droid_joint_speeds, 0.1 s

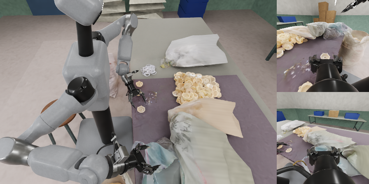R joints -131 51 110 122 51 -33 -53, 306 -444 254, 76 33 -56, 40 -92 2, 88. L joints 149 39 -56 -133 -58 -16 -31, 278 3 44, 40 -75 -53, -88 -48 0, 87. Camera 216 -725 991, 4 67 -74, 100 -6 0

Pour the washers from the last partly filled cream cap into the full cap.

[0.00, 0.00, 0.00, 0.00, 0.00, 0.00, 0.00, 0.00, -0.22, -0.14, 0.09, -0.14, -0.04, 0.08, 0.10, 0.00]
